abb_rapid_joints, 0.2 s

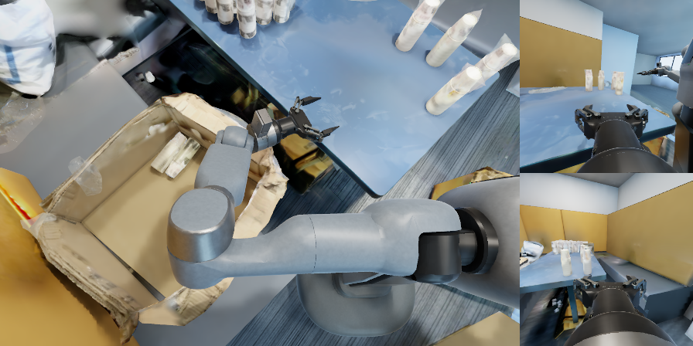R joints -93 70 101 118 29 -29 -75, 305 -441 444, 89 39 -25, 41 -91 2, 103. L joints 46 7 26 -99 -83 -34 56, 370 267 372, 39 -90 -16, -91 -41 6, 102. Camera -23 470 1091, 28 0 -96, -1 -100 0
T_ROB_R: MoveAbsJ [-92.7,70.3,100.5,117.8,28.6,-28.5,-74.7], vmax, fine, tool0;
T_ROB_R: g_MoveTo 103.2;
T_ROB_L: MoveAbsJ [45.8,7.0,25.7,-99.1,-82.9,-34.4,56.2], vmax, fine, tool0;
T_ROB_L: g_MoveTo 102.2;

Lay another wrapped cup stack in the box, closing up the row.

T_ROB_L: MoveAbsJ [44.4,-0.3,23.3,-102.5,-77.7,-32.9,52.0], vmax, fine, tool0;
T_ROB_L: g_MoveTo 103.0;
